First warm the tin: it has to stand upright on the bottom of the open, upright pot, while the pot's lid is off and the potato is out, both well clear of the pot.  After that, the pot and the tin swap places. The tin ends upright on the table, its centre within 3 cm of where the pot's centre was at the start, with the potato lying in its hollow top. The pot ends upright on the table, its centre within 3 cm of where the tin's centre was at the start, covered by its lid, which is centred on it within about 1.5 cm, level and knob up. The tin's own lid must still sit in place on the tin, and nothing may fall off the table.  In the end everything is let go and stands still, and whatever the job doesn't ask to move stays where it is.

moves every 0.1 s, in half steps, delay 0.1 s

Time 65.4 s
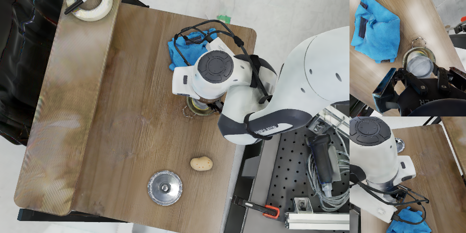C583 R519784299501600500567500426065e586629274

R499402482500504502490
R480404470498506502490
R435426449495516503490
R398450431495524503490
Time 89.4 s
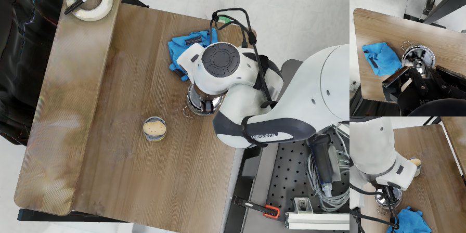C583 R519772299500600500501500400017e588621265

R505496497
R506496499
R504494501
R504494501
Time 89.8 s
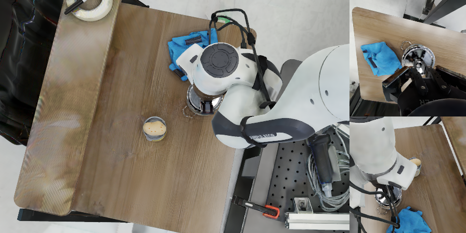C583 R519772299500600500502500400017e588621265

R504494501
R504494501
R504494501
R502494498
R502496498
R502498498
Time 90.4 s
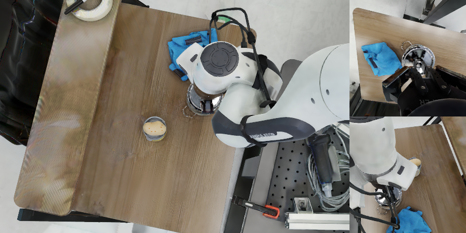C583 R519772299500600500501500400017e588621266

R502500498
R504500499
R504500499
R504500499
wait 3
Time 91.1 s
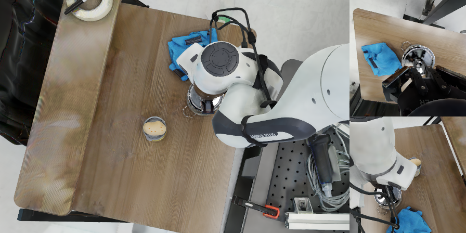C583 R519772299500600500501500400017e588621265

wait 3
R493516503
R487530504
R485544504
R483556503
R485556504
R487552504
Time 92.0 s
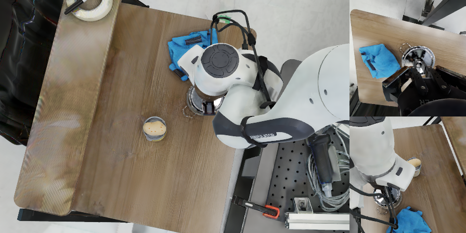C583 R520775298501600499501499400017e588622266

R485540506
R483528507
R480520509
R480516511
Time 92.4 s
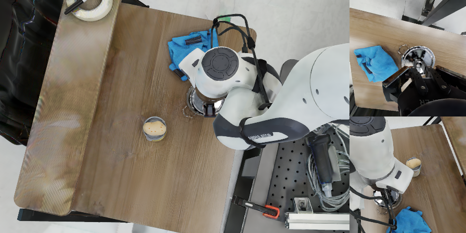C583 R521778297502600498501498400017e586624267

R480516511
R485516508
R489514506
R493510503
